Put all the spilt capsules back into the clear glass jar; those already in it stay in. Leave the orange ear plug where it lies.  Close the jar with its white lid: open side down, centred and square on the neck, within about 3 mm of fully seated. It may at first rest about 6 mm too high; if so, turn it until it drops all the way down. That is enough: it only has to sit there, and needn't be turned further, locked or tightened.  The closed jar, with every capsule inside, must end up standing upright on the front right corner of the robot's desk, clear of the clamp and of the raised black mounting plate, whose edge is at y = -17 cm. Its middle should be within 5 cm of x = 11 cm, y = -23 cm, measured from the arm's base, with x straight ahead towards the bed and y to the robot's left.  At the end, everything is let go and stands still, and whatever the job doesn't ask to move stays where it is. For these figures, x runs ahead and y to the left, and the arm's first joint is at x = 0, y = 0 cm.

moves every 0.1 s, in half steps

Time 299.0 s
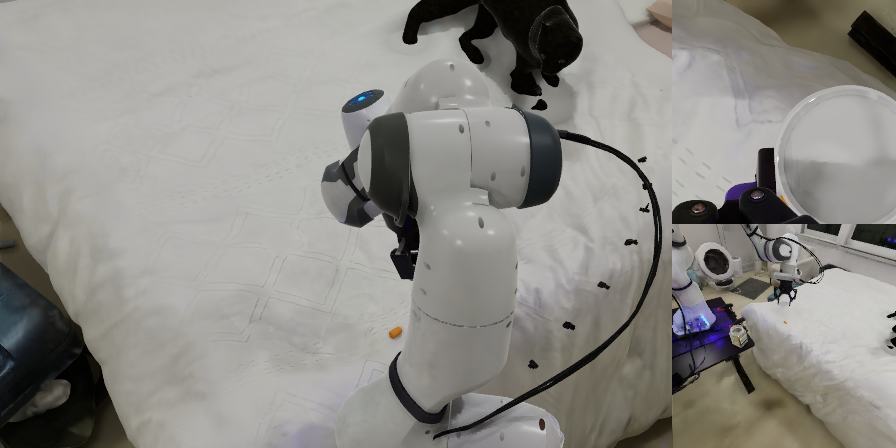C542 R542806558534594489460503408067e535673471

R542460391494538501490
R545462386495540503490
R540466392495536503490
R543468389495536503490
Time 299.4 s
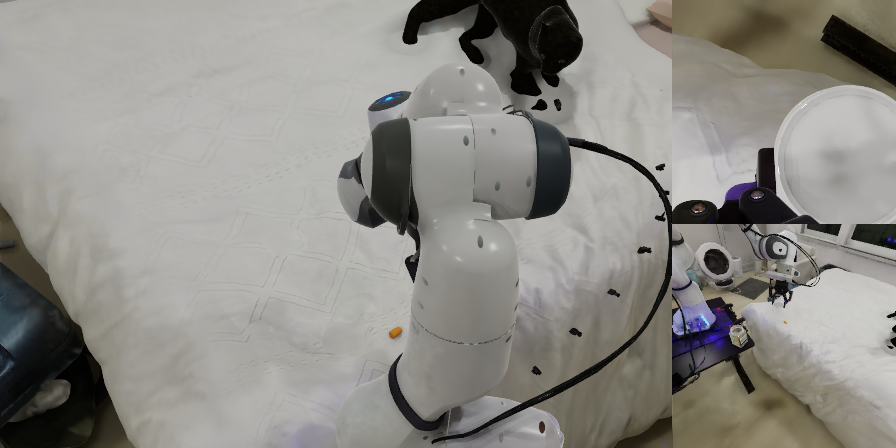C542 R549803547530594483444503417067e536670463

R542472385494538501490
R539474390494536501490
R541476387497538503490
R540478385497540503490
